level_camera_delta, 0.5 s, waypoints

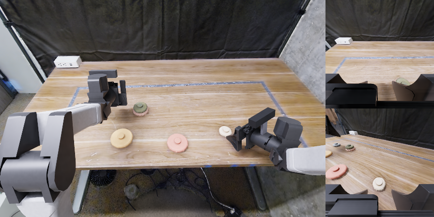R 287 583 397, -46 38 80, 86 -3 51, 74. L -212 522 547, -2 41 91, 100 0 2, 74. Camera 626, -1 73 68, 100 1 0

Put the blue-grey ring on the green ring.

R500500500500500500499 L436513477486487499500
